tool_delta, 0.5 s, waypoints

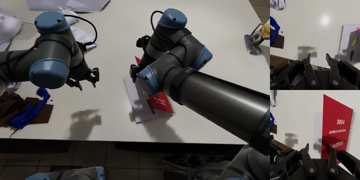R 22 563 351, -30 95 -8, 92 31 25, 59. L -210 549 309, 1 100 -4, 97 0 26, 53. Camera 744, 0 88 47, 100 0 0

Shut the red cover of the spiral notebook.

R499470613500500500500 L500500500500500500501
